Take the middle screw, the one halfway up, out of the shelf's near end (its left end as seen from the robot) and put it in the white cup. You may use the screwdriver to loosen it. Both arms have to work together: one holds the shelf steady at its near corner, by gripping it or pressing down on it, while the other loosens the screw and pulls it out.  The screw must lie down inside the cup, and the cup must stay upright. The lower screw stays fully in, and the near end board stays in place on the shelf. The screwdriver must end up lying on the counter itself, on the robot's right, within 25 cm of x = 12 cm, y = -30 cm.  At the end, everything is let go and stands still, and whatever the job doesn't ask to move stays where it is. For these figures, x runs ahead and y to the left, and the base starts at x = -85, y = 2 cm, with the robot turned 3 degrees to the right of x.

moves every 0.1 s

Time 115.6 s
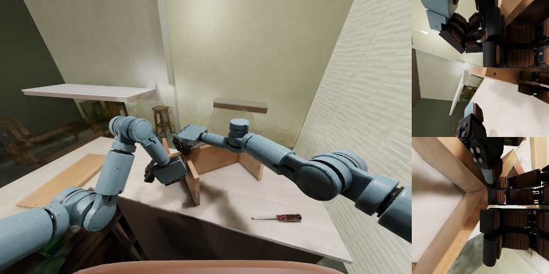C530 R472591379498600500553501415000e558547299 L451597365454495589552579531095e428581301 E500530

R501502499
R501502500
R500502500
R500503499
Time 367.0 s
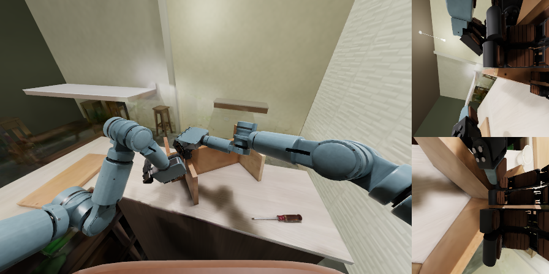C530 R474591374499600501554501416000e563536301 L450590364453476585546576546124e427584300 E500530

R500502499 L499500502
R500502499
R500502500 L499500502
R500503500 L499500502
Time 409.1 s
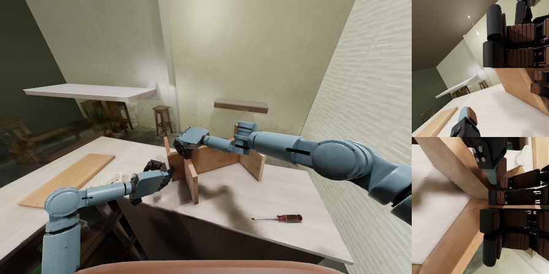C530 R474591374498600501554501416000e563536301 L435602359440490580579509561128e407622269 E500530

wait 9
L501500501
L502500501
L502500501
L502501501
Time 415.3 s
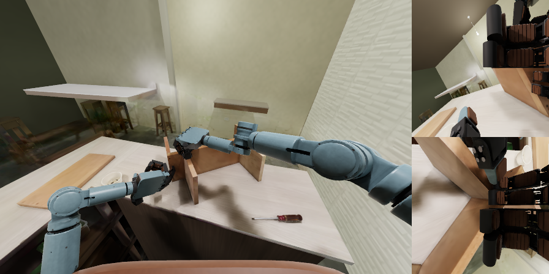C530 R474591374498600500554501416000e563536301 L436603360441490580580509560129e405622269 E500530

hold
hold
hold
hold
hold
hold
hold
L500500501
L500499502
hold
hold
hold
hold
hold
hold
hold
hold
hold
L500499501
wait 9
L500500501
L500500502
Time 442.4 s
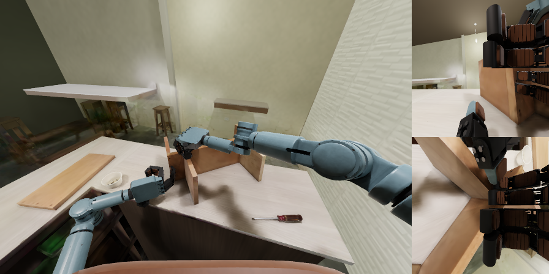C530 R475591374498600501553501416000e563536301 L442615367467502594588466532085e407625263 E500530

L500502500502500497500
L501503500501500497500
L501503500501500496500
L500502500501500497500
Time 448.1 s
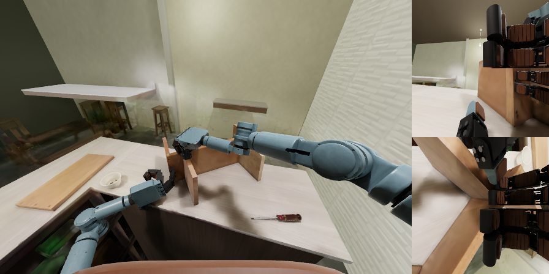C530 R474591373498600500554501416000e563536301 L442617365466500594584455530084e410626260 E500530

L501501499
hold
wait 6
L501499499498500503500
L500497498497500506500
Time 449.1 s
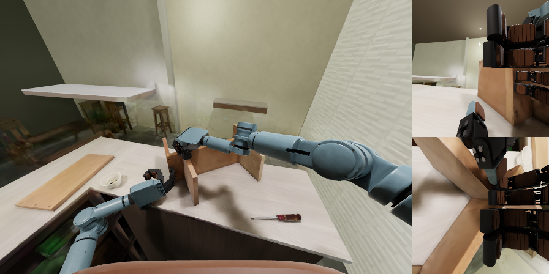C530 R474591373498600500554501416000e563536301 L442616365466501594585457531083e410626260 E500530

L500497499499500504500
hold
hold
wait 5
L500499498498500503500
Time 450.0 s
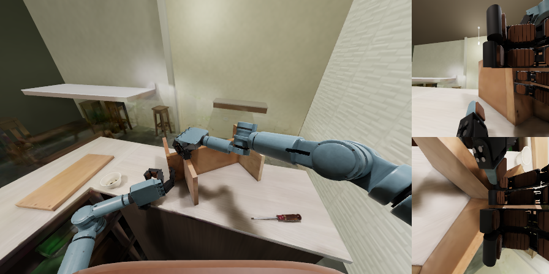C530 R474591373498600500554501416000e563536301 L442616365466502594586461532083e409626260 E500530

L500497498497500506500
L500497499499501504500
hold
hold
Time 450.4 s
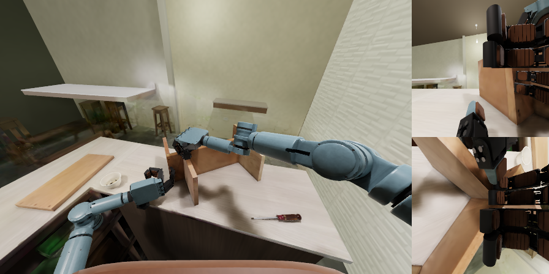C530 R474591373498600500554501416000e563536301 L442615365466502594588465533084e408626261 E500530

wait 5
L501499499499500503500
L501497499497500506500
L501498499498500504500
hold
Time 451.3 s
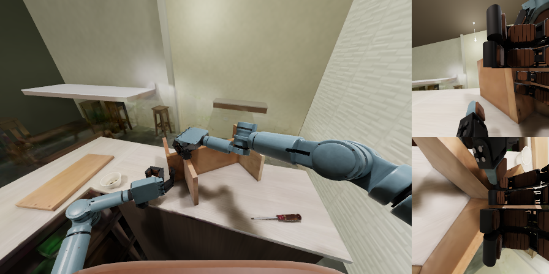C530 R474591373498600500554501416000e563536301 L442614364465502594589471534083e407625262 E500530

hold
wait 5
L500501500501501499500
L500502500502501497500
L501503500501500497500
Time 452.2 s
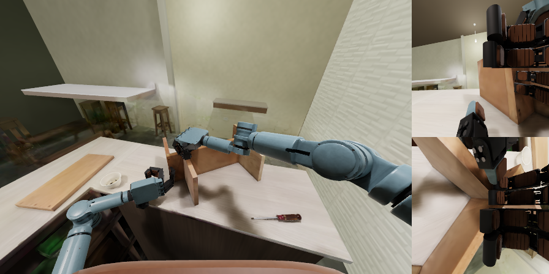C530 R474591373498600500554501416000e563536301 L442615365466501594589468533083e407626261 E500530

L501503500500500497500
L501502500501500497500
L501502501501500497500
L501503501501501496500
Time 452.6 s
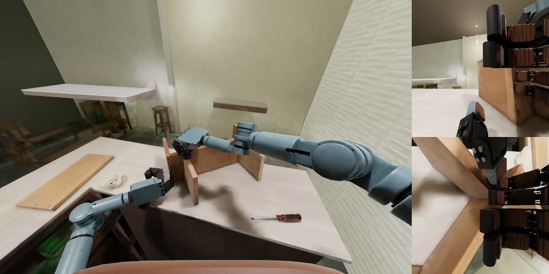C530 R474591373498600500554501416000e563536301 L442616365466501594587463532083e408626261 E500530

L500503500501501497500
hold
hold
hold
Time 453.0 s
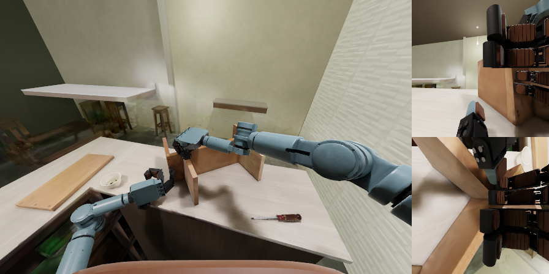C530 R474591373498600500554501416000e563536301 L442616365467501594587461531083e409626261 E500530

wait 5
L501501500500500499500
L501502501501500497500
L501502501502500496500
L501503500501500496500
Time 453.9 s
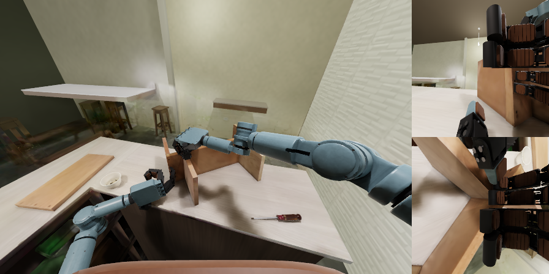C530 R474591373498600500554501416000e563536301 L443617365467501594585457530082e410626260 E500530

L500503501501500496500
hold
hold
hold
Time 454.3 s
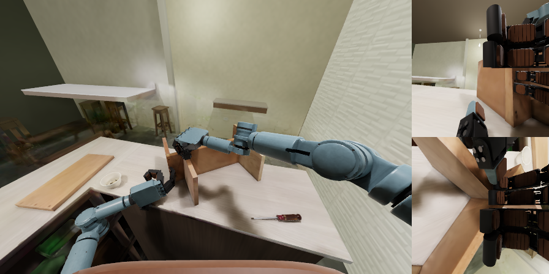C530 R474591373498600500554501416000e563536301 L443617365467500594584455530083e411626260 E500530

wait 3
L501502500501500498500
L501502499502500497500
L501502499501500496500
hold
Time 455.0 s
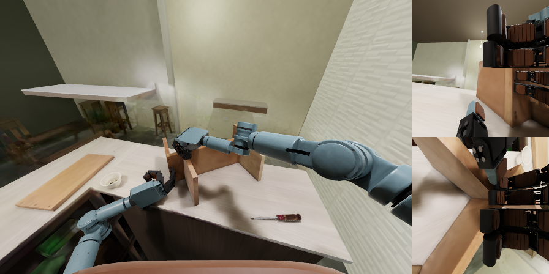C530 R474591373498600500554501416000e563536301 L443618365467500594582450529083e411626260 E500530

hold
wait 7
L500500501
L499501502
L498501498500494499507
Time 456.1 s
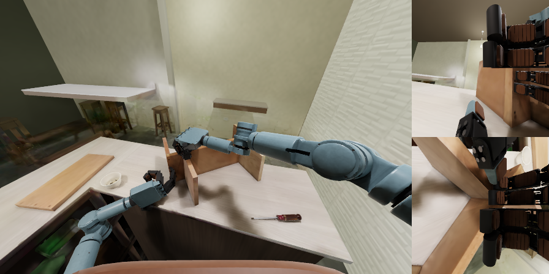C530 R474591373498600500554501416000e563536301 L443618365465501594581449530084e412626259 E500530

L497501493499488498507
L497502490498486498513
L500500500500500500512
L500500500500500500506
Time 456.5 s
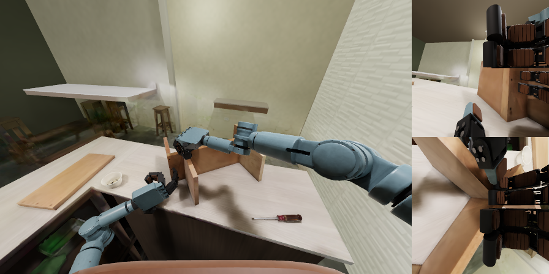C530 R474591374498600500554501416000e563536301 L444618364460502591578449535098e416626255 E500530

L494496501501492501500
L500501496
hold
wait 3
L498499496498497502506
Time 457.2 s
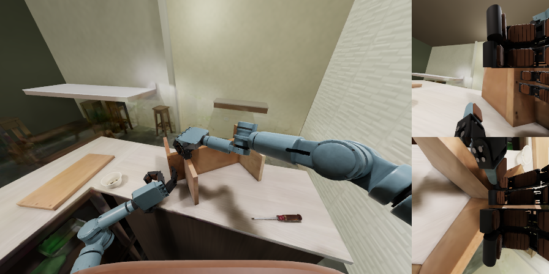C530 R474591374498600501554501416000e563536301 L443617363454501589577450540099e419626252 E500530

L497497491497494505506
L497496489497494506510
L497495490497494505508
L496492494496496509506
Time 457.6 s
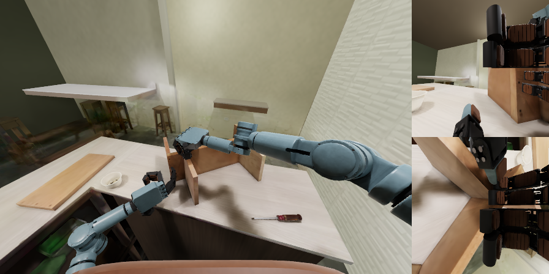C530 R474591374498600501554501416000e563536301 L441615359447502585577459549109e421627246 E500530

L496491497495498513500
L497487498496499515505
L497486499495499514505
L497485500496498514505
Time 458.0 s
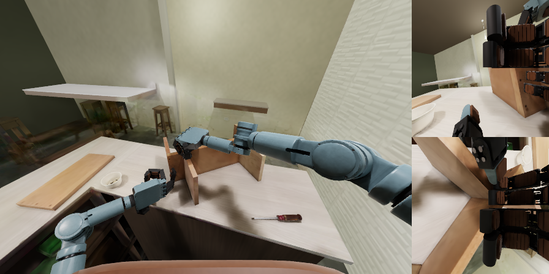C530 R474591374498600501554501416000e563536301 L439611358444499583581480555114e417627251 E500530

L498485500496499515500
L499486500495499515505
L499484501496499515500
L500485502496499514505
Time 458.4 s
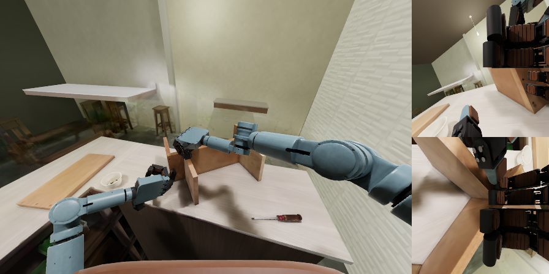C530 R474591374498600501554501416000e563536301 L439606358444494582582504557119e415624263 E500530

L502484501496499514500
L503484501496499514505
L503484503496499514500
L504484503496499514505
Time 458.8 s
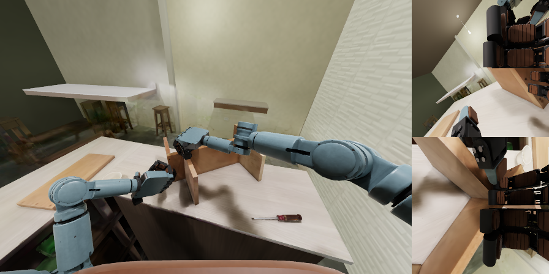C530 R474591374498600500554501416000e563536301 L440600358444488582578527557124e416616277 E500530

L505484503496499514500
L506484503496499514505
L507484503496500514500e503473528
L505490502498500508500e499484516
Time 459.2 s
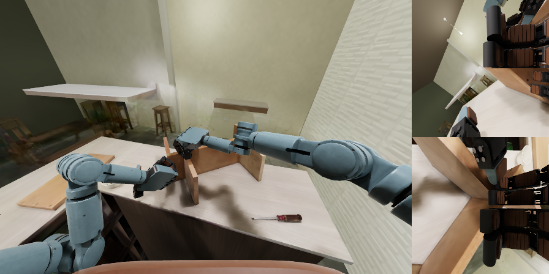C530 R474591374498600500554501416000e563536301 L442595359446483582570545555128e419606288 E500530

L502496501
hold
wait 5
L499500501
L499500502
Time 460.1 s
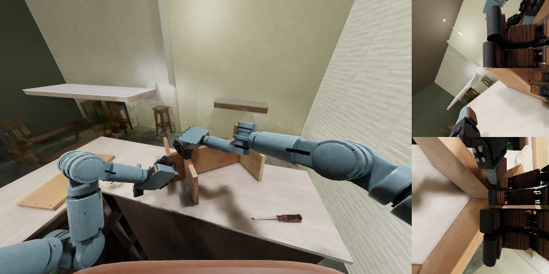C530 R474591374498600500554501416000e563536301 L442594359446482582569546556128e418605290 E500530

L499500502
L499500502
L499500502
L499500502
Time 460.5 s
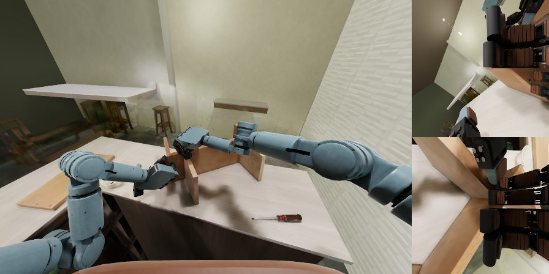C530 R474591374498600500554501416000e563536301 L442595360446482582569546555128e418605290 E500530

L499500502
L499500502
L499500503
L500500502
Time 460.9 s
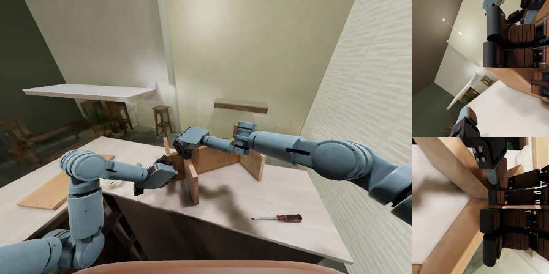C530 R474591374498600500554501416000e563536301 L442595361446482582569546555128e418605290 E500530

hold
Le495499502
Le495499502
hold
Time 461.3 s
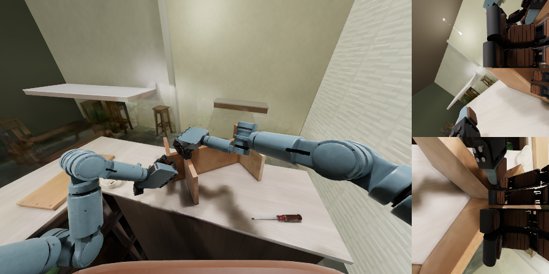C530 R474591374498600500554501416000e563536301 L442595361446482582569546556128e417605290 E500530

hold
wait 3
L500498501
L501497502
L501498501
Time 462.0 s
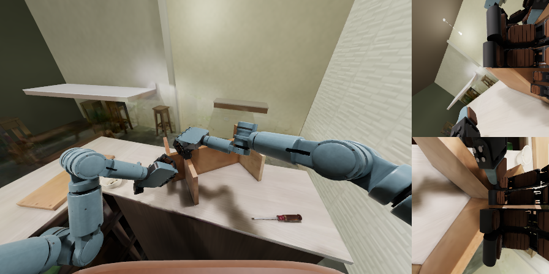C530 R474591374498600500554501416000e563536301 L442594361446482582569546556128e417604291 E500530

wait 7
L500501501
L500502501
L500502501
L500502501
hold
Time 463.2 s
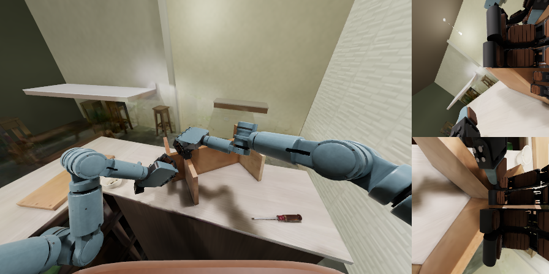C530 R474591374498600500554501416000e563536301 L442594362446482582569546556128e417604291 E500530

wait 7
L499501500
L498501499
L498501499
hold
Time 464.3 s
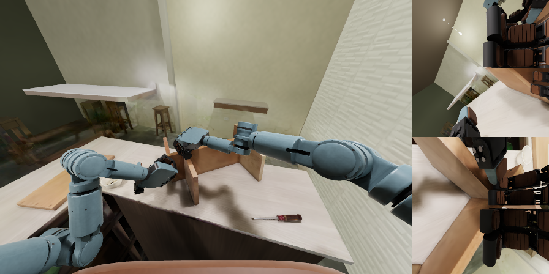C530 R474591374498600500554501416000e563536301 L442594362446482582569546556128e417604291 E500530

hold
hold
hold
hold
hold
hold
hold
L500500501
L500499502
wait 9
L499500500
L498499501
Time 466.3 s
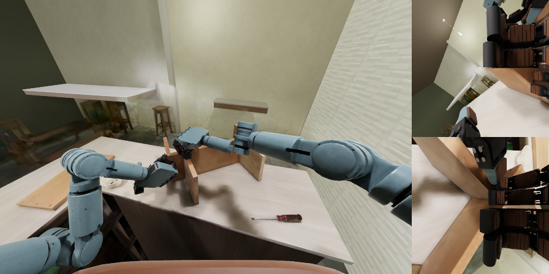C530 R474591374498600500554501416000e563536301 L442594362446482583570546555128e416604291 E500530

L499499501
hold
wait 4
L500501500500501499500
L501501501
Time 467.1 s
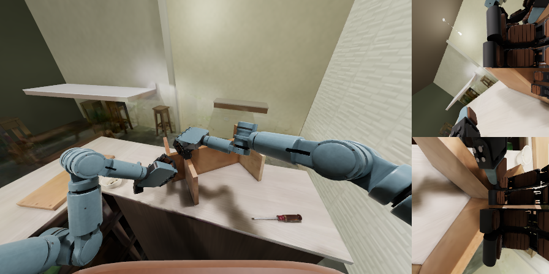C530 R474591374498600500554501416000e563536301 L441594362447482583570546555129e416604291 E500530

L501502501499501500500
L501502501
L501502501499501500492
L501502500499501500493
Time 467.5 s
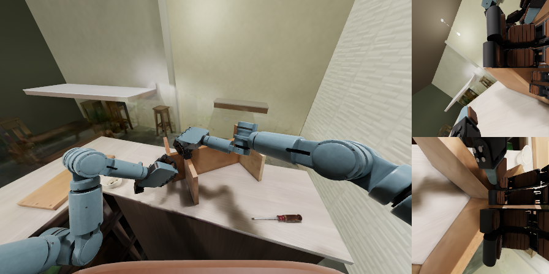C530 R474591374498600500554501416000e563536301 L442595363448483584571546553124e416604291 E500530

L501502500
L501502501499501499500
L502502501499501499496
L501502501
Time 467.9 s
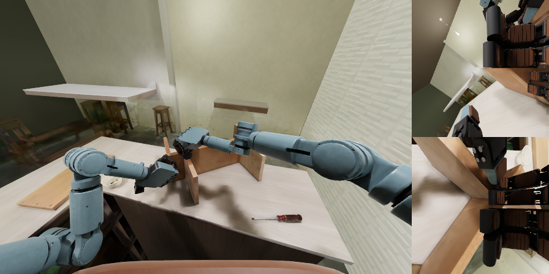C530 R474591374498600500554501416000e563536301 L443596363449484584572547552119e416604291 E500530

L501502501499501500500
L501502500
hold
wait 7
L501501501
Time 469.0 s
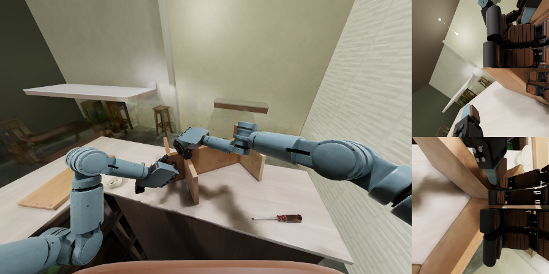C530 R474591374498600500554501416000e563536301 L443596363449485585572547551116e416604291 E500530

L501502501499501499500
L501501501
L501501501
L501502500499500500494
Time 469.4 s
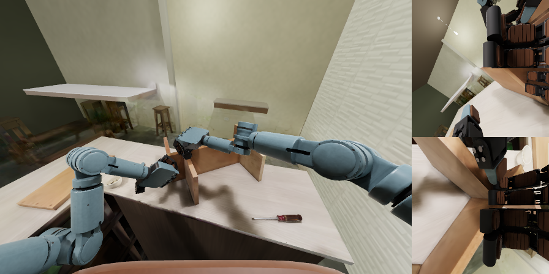C530 R474591374498600500554501416000e563536301 L443597363450487586573547550114e416604291 E500530

L502501501499501500493
L502501501
hold
L501502500499501500500
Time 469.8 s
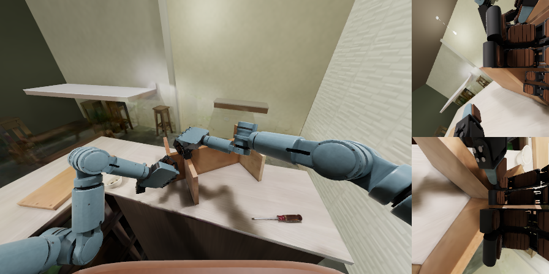C530 R474591374498600500554501416000e563536301 L444598363451487586573548549109e417604291 E500530

L501502501
L501502501
L501501500499500499500
hold
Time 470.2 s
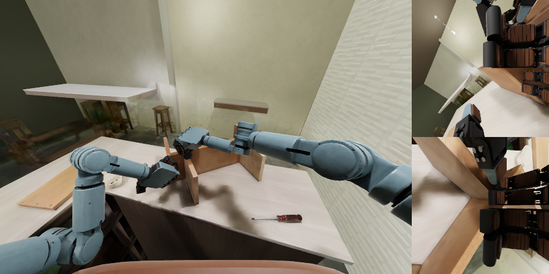C530 R474591374498600500554501416000e563536301 L444598364451489587574548548107e417604291 E500530

hold
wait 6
L501501501500501500493
L501502502499501500493
L501502501
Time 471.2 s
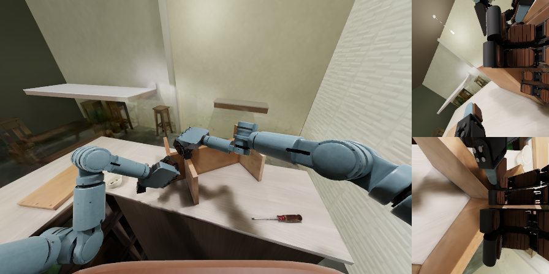C530 R474591374498600500554501416000e563536301 L445599364452490587574548546101e417603292 E500530

hold
L500501501499501500500
L500501502498502499500
L500501502498502499500
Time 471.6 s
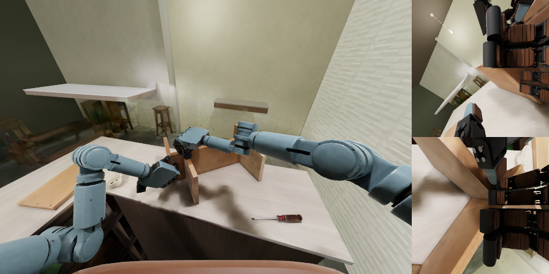C530 R474591374498600500554501416000e563536301 L445600364454492588576548544100e417603292 E500530

L500501502498502500500
L500501502498501500492
L500501502498501499492
L500502502497502499500
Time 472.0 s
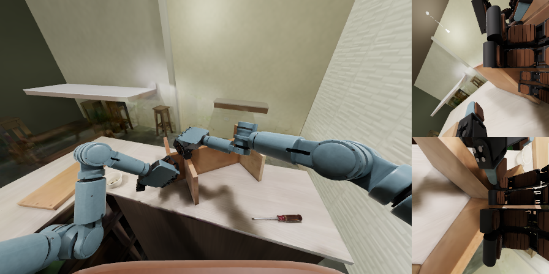C530 R474591374498600500554501416000e563536301 L445600365456495590577549540093e416601294 E500530

L500501503497502499500
hold
hold
hold
